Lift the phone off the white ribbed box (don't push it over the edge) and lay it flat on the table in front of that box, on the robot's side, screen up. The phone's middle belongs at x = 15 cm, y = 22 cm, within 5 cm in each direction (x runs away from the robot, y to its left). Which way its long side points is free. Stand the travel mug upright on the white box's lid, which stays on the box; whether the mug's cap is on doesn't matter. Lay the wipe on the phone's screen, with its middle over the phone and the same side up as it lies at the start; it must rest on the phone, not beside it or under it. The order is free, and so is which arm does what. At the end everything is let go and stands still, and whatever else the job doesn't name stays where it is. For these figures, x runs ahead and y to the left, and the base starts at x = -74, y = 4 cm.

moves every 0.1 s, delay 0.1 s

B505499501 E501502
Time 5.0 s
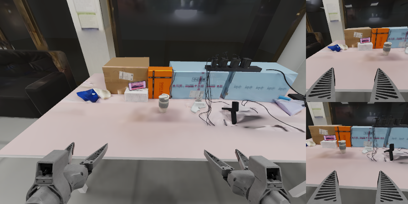C535 R567619327498534594600496504119e551563163 L439608324496537593600498505119e438560161 E500536

B510499500
B515498500
B518498500
B520497499
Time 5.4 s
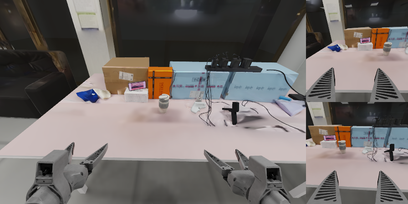C535 R567619328498534594600496504119e551563163 L439608324496537593600498505119e438560161 E500536

B521496499
B521496500
B521496500
B521496499
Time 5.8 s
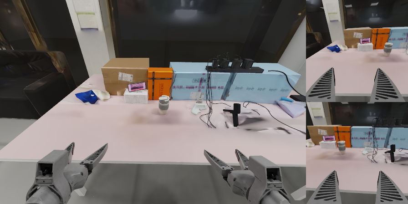C535 R568615331497534594600496505119e553559166 L439604326495537593600498506119e440556163 E500536

B521496499
B521495499
B522495499
B522495500
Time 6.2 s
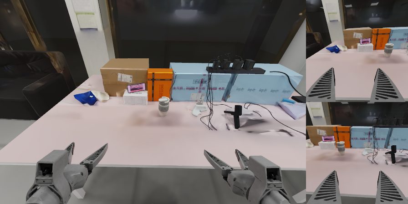C536 R564616327498534594600496504119e548560162 L436604323496537593600498505119e435557160 E500536

B522495499
B521495499
B521496499
B521496499
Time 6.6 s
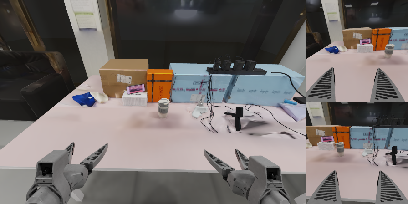C535 R569615331497534594600496505119e554559166 L440603326495537593600498506119e441556163 E500536

B521496499
B521496499
B521495499
B521495499
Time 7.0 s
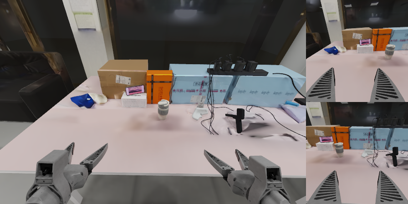C535 R569616332496534594600496505119e555560167 L441604327495537593600498506119e442557164 E500536

B522495499
B522495499
B522496499
B522496499
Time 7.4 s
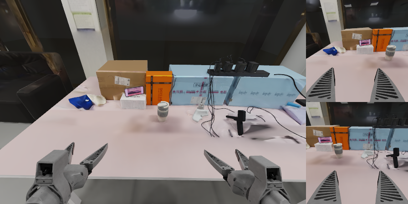C535 R568615329498534594600496504119e551559164 L439603326496537593600498505119e438556163 E500536

B521496499
B521496499
B521495499
B521495499
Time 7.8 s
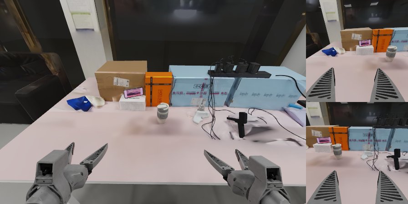C535 R564614335497534594600496504119e549558170 L436603330496537593600498506119e436555167 E500536

B521495499
B521495499
B521496499
B521496499
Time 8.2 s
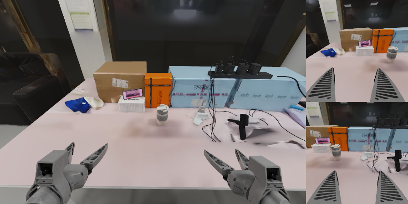C535 R568609329497534594600496505119e553553164 L439598324495537593600498506119e440551161 E500536

B521496499
B522495499
B522495499
B522495499
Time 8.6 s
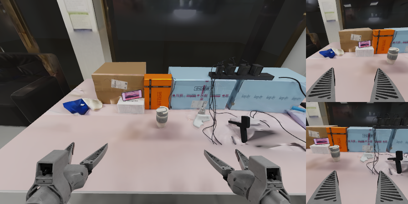C535 R568617329497534594600496504119e553561164 L440606325496537593600498506119e440559162 E500536

B522495499
B521496499
B521496499
B521496499
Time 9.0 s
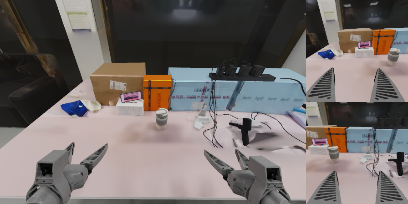C535 R567614331497534594600496504119e552558166 L439603327496537593600498506119e439556164 E500536

B521495499
B521495499
B521495499
B521495499
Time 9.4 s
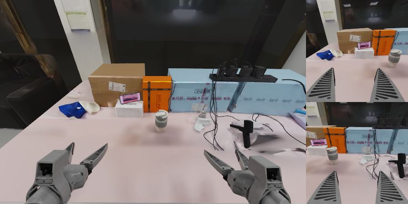C535 R570614332497534594600496504119e554558166 L441602327496537593600498506119e441555164 E500536

B521496499
B522496499
B522496499
B522496499
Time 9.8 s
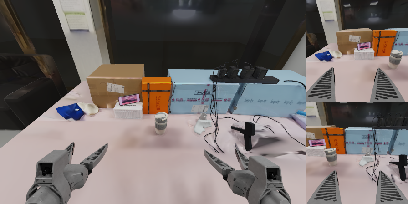C535 R569612332497534594600496504119e554556167 L441601327496537593600498506119e441553164 E500536

B521495499
B521495499
B521495499
B521495499
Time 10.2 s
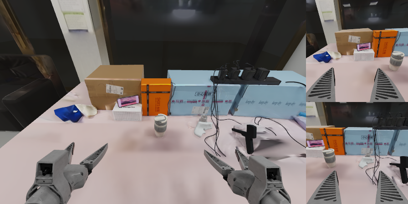C535 R566615336496534594600496505119e552559170 L438603330495537593600498506119e439556167 E500536

B521496499
B522496499
B522496499
B522496499
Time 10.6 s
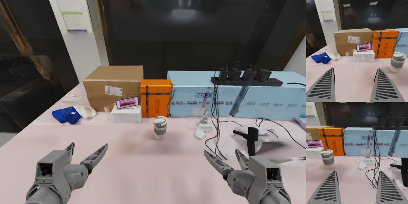C535 R565614333497534594600496505119e550558168 L436603328496537593600498506119e437555165 E500536

B521495499
B516496499
B511496499
B507497499
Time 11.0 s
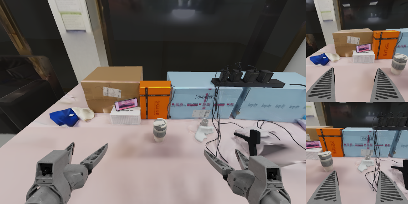C535 R566615333497534594600496505119e551558168 L437603328495537593600498506119e438556165 E500536

hold
hold
hold
hold
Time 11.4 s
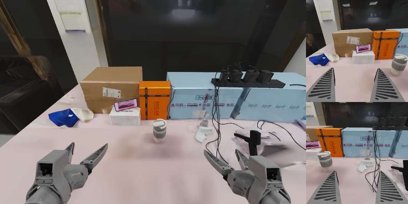C535 R566615333497534594600496505119e551558168 L437603328495537593600498506119e437557165 E500536

hold
L502499509499503502500
L504499518498506505500
L511494540497514510488
L515492557495520514488
L519485570496523517484
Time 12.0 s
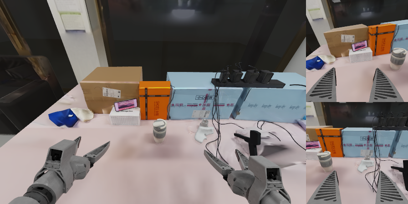C535 R566615333497534594600496505119e551558168 L439606337504543590599508492109e426569178 E500536

L519483575496524519490
L515486576495523520485
L511486577495521520489
L508488577495519521484
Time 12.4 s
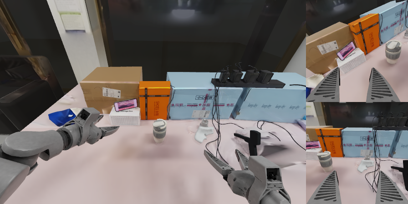C535 R566615333497534594600496505119e551558168 L449605364522556580586527457087e396583226 E500536

L503488577495516522490
L499485579495513522485
L498484583495512522490e506422604
L497485588496511523485e522426601
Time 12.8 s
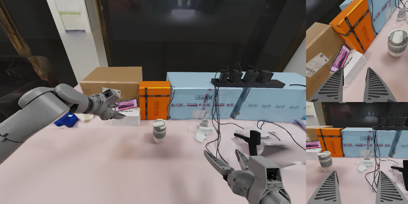C535 R566615333497534594600496505119e551558168 L457610388524571566564540435065e386563269 E500536

L495485595496510525490e539430599
L494489590497508522492e546443584
L495491582498507519500e549456568
L498486556501504510500e533475538
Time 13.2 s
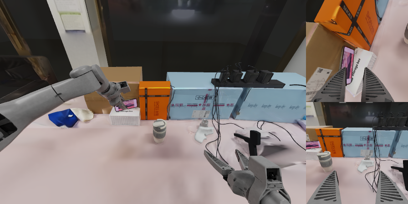C535 R566615333497534594600496505119e551558168 L456616414511582557544547424050e396546297 E500536

L504493526502502502500
L502503508
L500503502
hold
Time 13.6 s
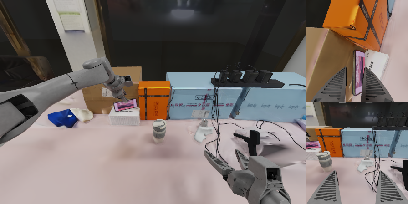C535 R566615333497534594600496505119e551558168 L457614424509581558540550423049e403541306 E500536

hold
hold
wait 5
L498508504
L495516508
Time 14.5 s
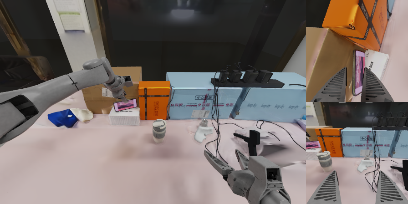C535 R566615333497534594600496505119e551558168 L456615425508581558539551423049e404541306 E500536

L493528512
L492534515499500501500
L495528510
L498515507
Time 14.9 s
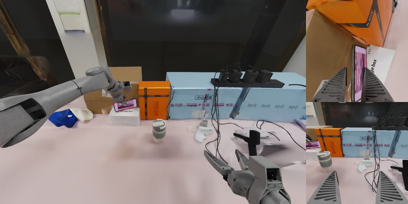C535 R566615333497534594600496505119e551558168 L453625430508582557539551423049e407545307 E500536

L503511495
L507511484
L508506480500499499485
L507503479499499499485
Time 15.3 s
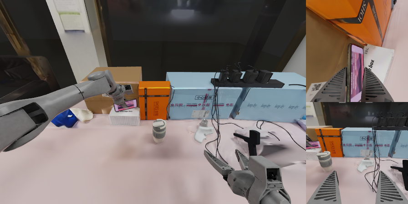C535 R566615333497534594600496505119e551558168 L455629427507581558539551423044e407547307 E500536

L504500487499500500460
L501499496500500500467
L500499499500500499488
L500498500500500499489
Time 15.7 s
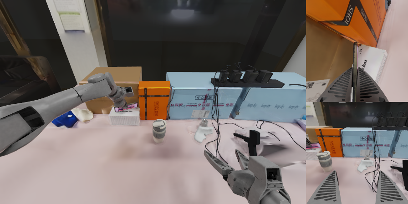C535 R566615333497534594600496505119e551558168 L456630423507582557539550423012e405548305 E500536

L500498500500500500489
L501498500500500500489
hold
hold
